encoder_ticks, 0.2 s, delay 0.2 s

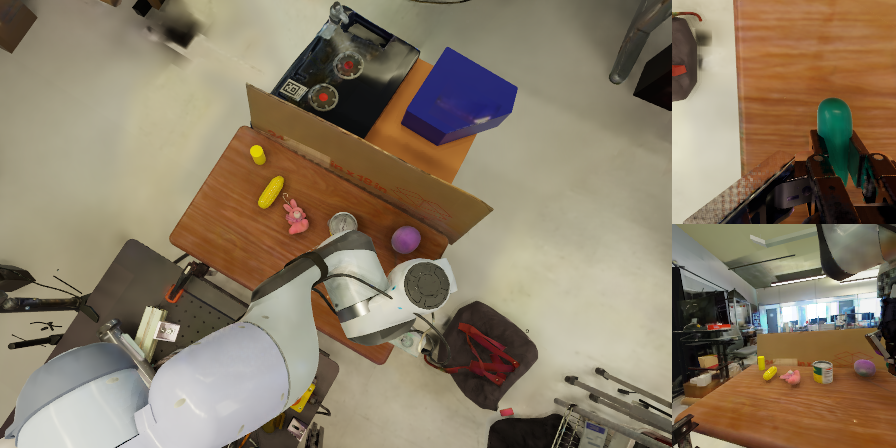R joints -12 32 -14 -112 12 142 -39, 556 -271 81, 0 1 -100, -9 100 1, 18. Camera 461 -167 1056, 15 8 -98, 54 -84 1
1908,2409,1886,778,2183,3664,1603,18

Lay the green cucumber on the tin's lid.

1964,2393,1887,775,2175,3654,1665,0
